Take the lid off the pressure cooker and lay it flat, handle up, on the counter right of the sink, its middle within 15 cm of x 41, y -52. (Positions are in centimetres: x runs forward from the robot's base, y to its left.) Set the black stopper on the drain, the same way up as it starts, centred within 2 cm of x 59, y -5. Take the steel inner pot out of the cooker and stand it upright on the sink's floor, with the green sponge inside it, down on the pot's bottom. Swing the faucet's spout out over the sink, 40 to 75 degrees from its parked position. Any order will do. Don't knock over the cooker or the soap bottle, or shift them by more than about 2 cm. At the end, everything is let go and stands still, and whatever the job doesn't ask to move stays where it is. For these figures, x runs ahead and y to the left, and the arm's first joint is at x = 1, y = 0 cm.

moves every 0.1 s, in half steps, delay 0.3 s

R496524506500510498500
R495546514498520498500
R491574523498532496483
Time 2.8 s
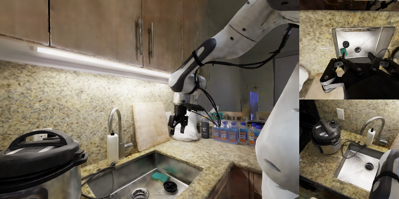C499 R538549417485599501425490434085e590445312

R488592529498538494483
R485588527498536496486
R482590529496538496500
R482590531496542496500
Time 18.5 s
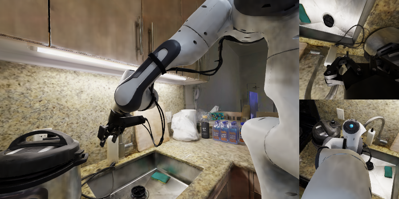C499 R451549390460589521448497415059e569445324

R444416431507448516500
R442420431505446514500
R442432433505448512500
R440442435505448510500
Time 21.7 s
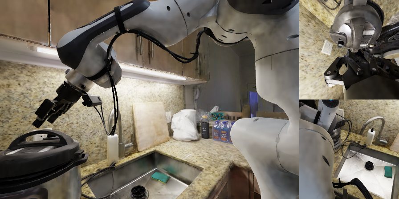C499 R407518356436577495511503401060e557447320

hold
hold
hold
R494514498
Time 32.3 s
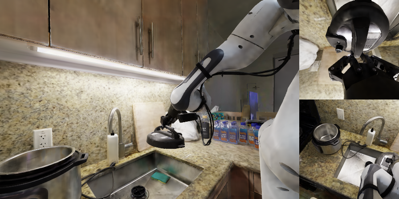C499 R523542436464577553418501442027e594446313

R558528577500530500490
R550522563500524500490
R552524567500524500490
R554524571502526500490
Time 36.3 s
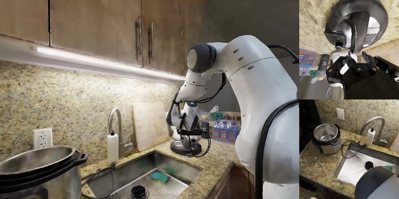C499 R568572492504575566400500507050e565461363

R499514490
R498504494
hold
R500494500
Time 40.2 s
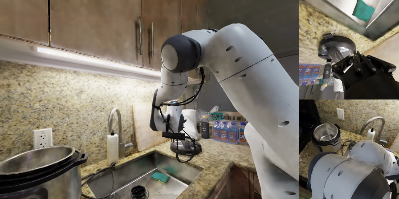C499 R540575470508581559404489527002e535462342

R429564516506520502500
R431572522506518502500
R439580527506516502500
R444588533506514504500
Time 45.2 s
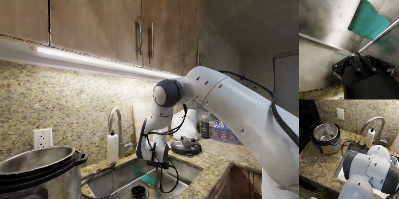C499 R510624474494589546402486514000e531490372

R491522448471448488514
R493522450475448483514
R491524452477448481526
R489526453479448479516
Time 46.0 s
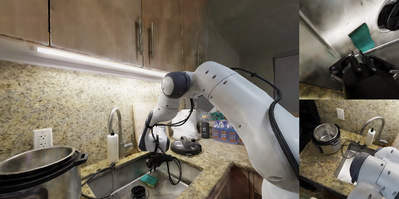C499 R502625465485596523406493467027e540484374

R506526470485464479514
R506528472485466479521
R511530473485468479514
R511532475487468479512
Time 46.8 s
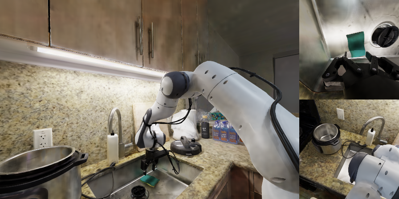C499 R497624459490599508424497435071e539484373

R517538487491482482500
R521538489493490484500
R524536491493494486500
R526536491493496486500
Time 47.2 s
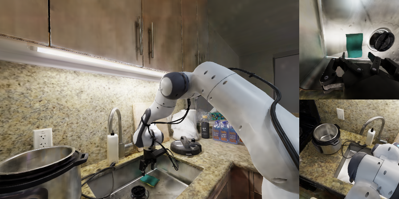C499 R495624457494600503435498424085e538485373

R526534491495496486500
R520530495495498488500
R512522497498500492500
R504512500
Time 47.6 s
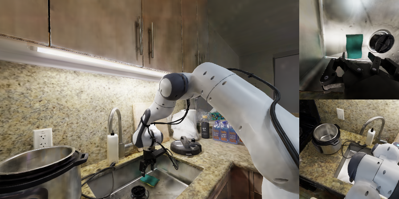C499 R495625456496600501437498422085e537485373

hold
R500496500
R500494500
R500494498
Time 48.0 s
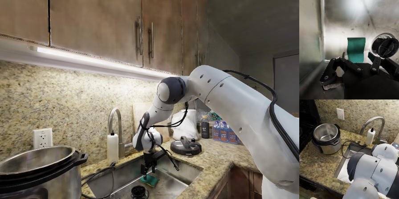C499 R498630455501600499439500421085e535488374

R500496496
R500496496
R500496496
R500496496
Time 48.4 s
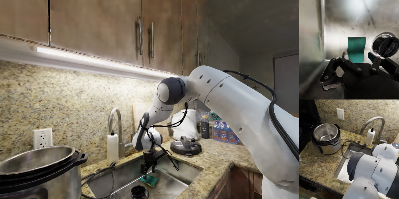C499 R497629456501600500438500421085e535489374

R500496496
R500496496
R502508494500496502500
R502518492500492502500
R502528492500492502500
R500536496500494502500
R498538502502494502500
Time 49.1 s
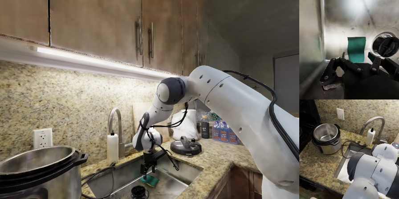C499 R497629456501600500438500422085e535489374

R498540508502494502500
R497534512504494504500
R495526516504494504500
R493520518504496504500
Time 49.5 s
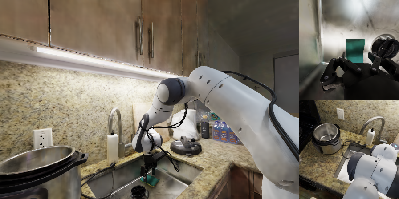C499 R498632453502600498438500421085e534490374

R493516520504496504500
R493516518504496504460
R495516518504496504460
R495516516504496504460
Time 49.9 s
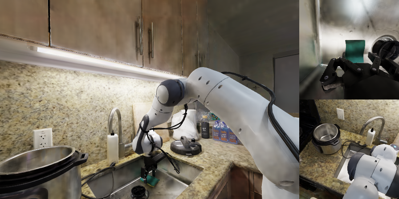C499 R498634453502600498439500421085e534491374

R497514512502496504460
R498508506502498504460
R498506506502498502460
R498504502502500502460
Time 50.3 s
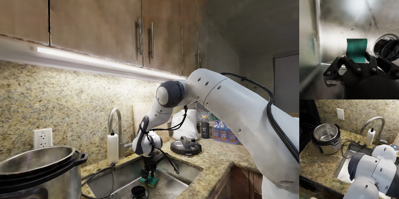C499 R497635454502600499440500420061e534492375

R500504500500500500460
hold
hold
hold
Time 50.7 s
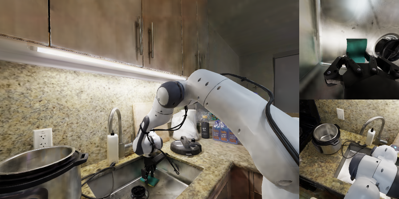C499 R497635455501600499440500420059e534492376

hold
R500486498
R502468498
R502450496
R504434494
R506436492
R507442488
R509454481
R513462475
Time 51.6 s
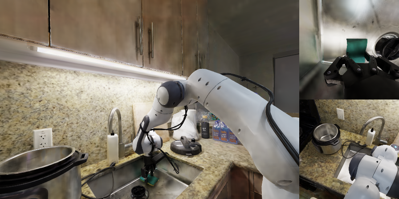C499 R497633457500600501440501420059e535492376

R511466475
R507470482
R503478490
R500490496
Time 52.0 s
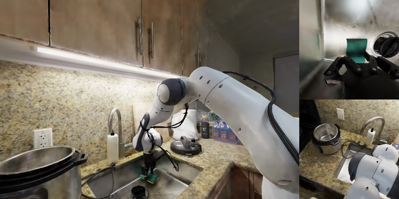C499 R497630456500600500440500420059e535489375

hold
R498506504
R500508506
R498508508
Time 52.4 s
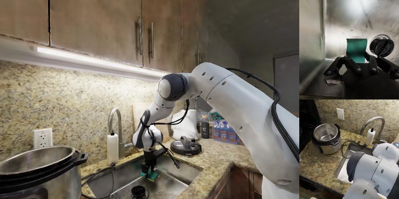C499 R498626454500600499440499420059e536486373

R498506508
R498506506
R496506506
R496506506
R496506506
R496506508
R496504508
R496502506
R498500504
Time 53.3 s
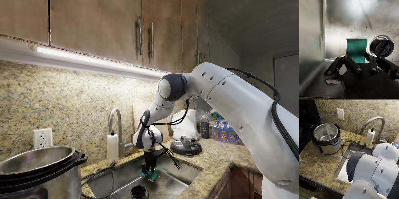C499 R498626454501600499440499420059e536486373

hold
hold
hold
hold
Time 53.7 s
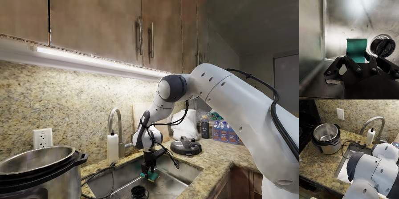C499 R498627455501600499441500420059e536486373

R501478486500514502490
R501458474498526504490
R500430458498538508490
R499406440497548510490
R500390424495554512490
R501384416493556514490
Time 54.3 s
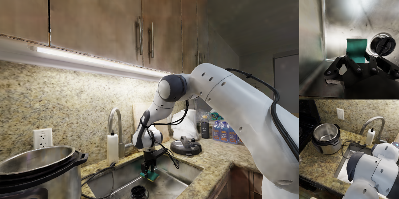C499 R497626455501600499436500423059e536485372

R501386408493558514490
R501388406491558515490
R499394404491558515490
R495398404491558515490
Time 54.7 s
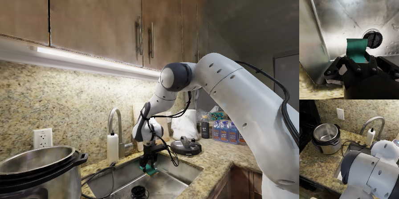C499 R496613450496600500419497441059e538476366

R489400402491558515490
R485404403489558515490
R476400399491552515490
R470398396493548512490
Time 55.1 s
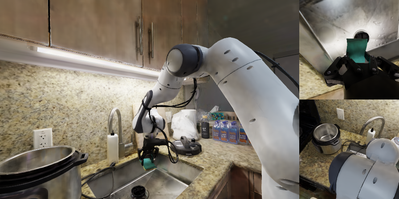C499 R495601443491600500408492463059e542466357

R460390386495544512490
R451386379497544512490
R443386375499542510490
R439390375501542510490
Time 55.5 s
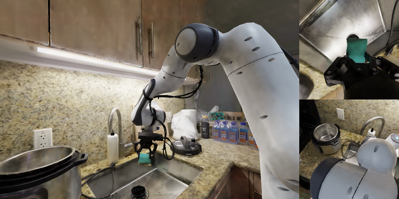C499 R490589434486599502402486488059e547457347

R435396377501542510490
R431402382501542510490
R429404384501542510490
R430406388501542510490
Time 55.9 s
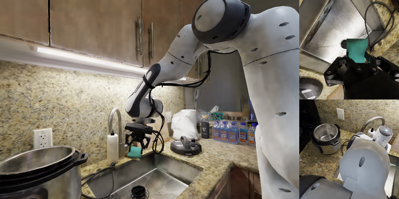C499 R477571418482598506402481511059e556450335

R432408388499542510490
R434408390498542508490
R432410392498542506490
R428408396498542506490
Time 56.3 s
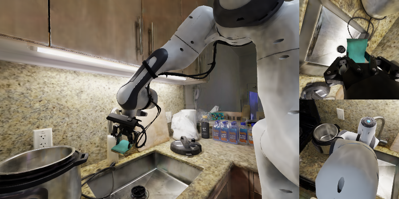C499 R463557403478597513408475531059e562446327

R431424408498538504490
R438438421498534504490
R442452431498532502490
R461470452498522500490
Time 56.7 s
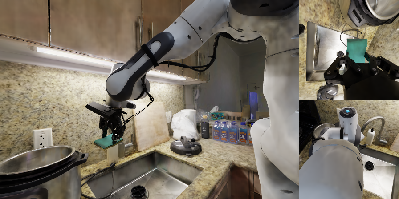C499 R451544388476595518417471548059e566445322

R455480452498514498490
R445488451498508496490
R433490444498504496490
R443494453
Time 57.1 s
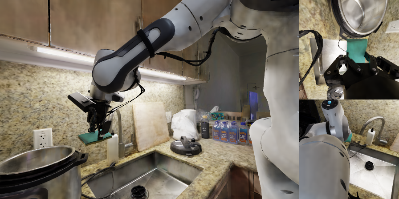C499 R442537378476595521426468559059e565445320

R439500451
R435504452
R425504446
R442506457
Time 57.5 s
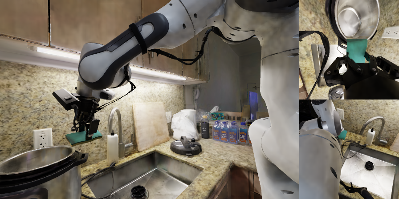C499 R433534371476595522427467560059e560446320

R437506455
R435508454
R442506457
R437508453
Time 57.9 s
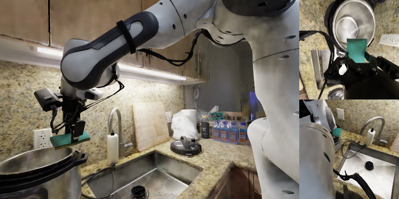C499 R424535365476595522427467560059e554448321

R437508453
R444514459498502494490
R452518465496502494490
R466526474496502492490
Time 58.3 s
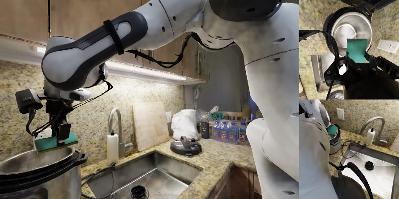C499 R415535359476595522427468560059e548450322

R477532481493502490490
R485536487491502488490
R491538486491502488490
R493536486485502485490
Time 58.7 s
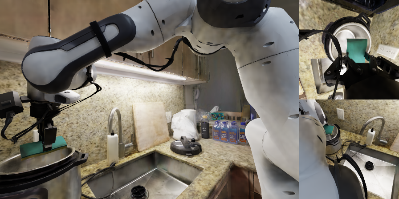C499 R409538355477595521427469560059e541453323

R497532484479500481490
R497530480475500477490
R497528482471498476490
R495530484473496477490
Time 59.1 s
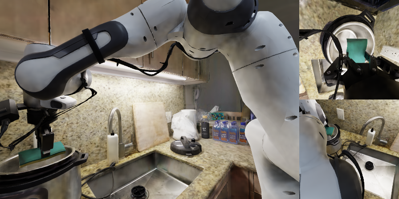C499 R408544355482597519426474562059e536456325

R493532484473496481490
R493544482477494485490
R495552480479494489490
R497560480481494491490
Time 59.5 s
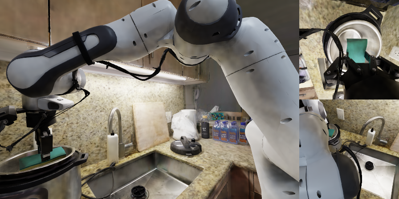C499 R408548355493599511425487565059e531460327

R499562478481496491490
R499564480484496495490
R497564480486496497490
R495546482488494501490
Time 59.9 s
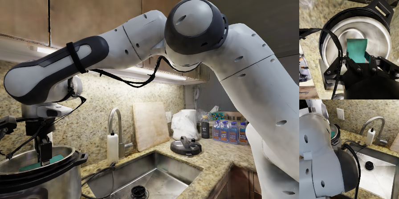C499 R408556355498600506425494566059e526464329

R493542482488494503490
R495538484488494503490
R497536484488496503490
R499528484490496503490
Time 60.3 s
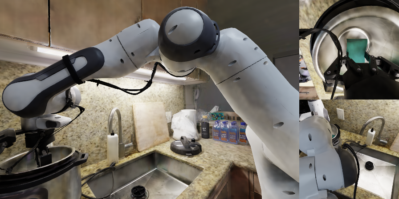C499 R408565355501600504425498566059e523467330

R499526484490496503490
R501522484490496505490
R501522484490496505490
R503522484490496503490
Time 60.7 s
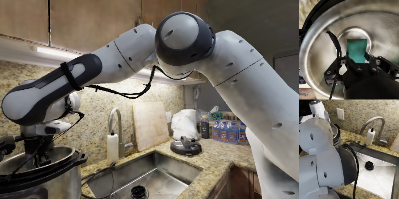C499 R408570355502600504424499566059e521469331

R503522486490496503490
R503522486490496503490
R501518486490496503490
R501514486492496502490
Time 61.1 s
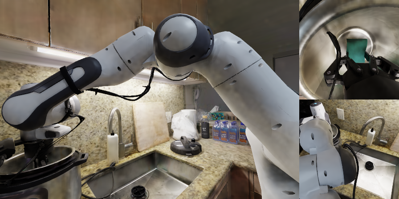C499 R407573354501600504424499565059e520470331

R501508486492496502490
R501504488492496504514
R501502488492496504514
R503502488492496502514
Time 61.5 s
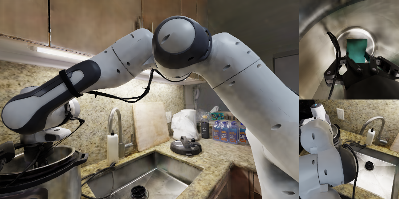C499 R407575354502600503424499565059e520471331

R505502488492496502508
R505502488492498502500
R506500492494498502500
R506496496
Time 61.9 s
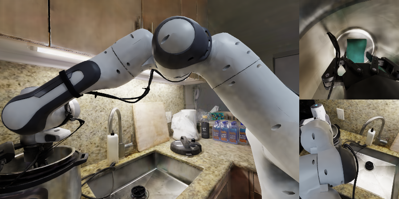C499 R407575354501600503424499565073e519471331

R506494496
R506492496
R504492496
R502496496
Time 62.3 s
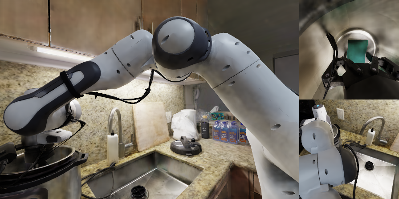C499 R407576353500600500423500564074e520471331

R502498498
hold
hold
hold
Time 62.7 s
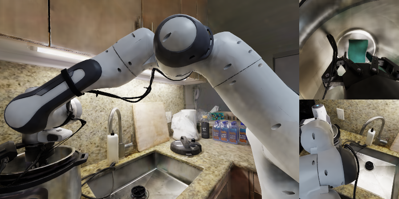C499 R408575353500600500423500564074e520470331

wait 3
R498480500
R498460500
R500432498500500500480
R502412498500500500480
R510400493500500498462
R514398491502500496472
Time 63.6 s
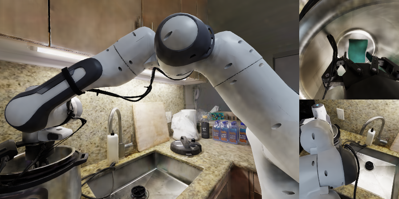C499 R407573353499600500423499564072e521469331

R525396483506500500482
R533396476508500504492
R550398463515502509500
R568400454519502511500
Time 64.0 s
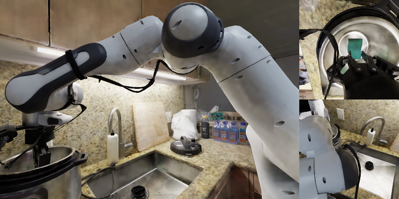C499 R407560352497600501423497564036e526464329

R581424447510504501500
R581450449504504496500
R566476466502504492500
R559496473497506488500
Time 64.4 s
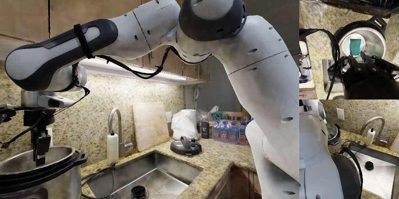C499 R411545347492600504423491563033e534457325

R551504473493506486500
R539504476493506488500
R529506480493504488500
R523510485493504488500
